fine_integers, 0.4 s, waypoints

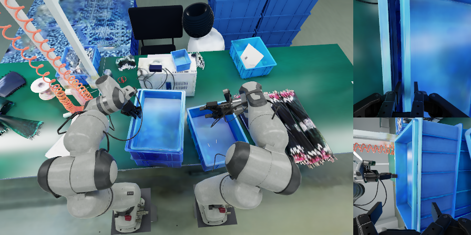R 416 -222 418, 13 90 -42, -6 -42 -91, 88. L 463 166 351, -4 -30 -95, -12 -94 31, 26. Camera -121 -45 1347, 49 -2 -87, -8 -100 -1
41634,-22245,41789,-20016,1415,-930,8820,46310,16600,35071,28243,-1852,-335,2594

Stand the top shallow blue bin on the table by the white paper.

41439,-22335,41906,-20010,1348,-855,8820,46349,16156,34060,28233,-1830,-329,2594
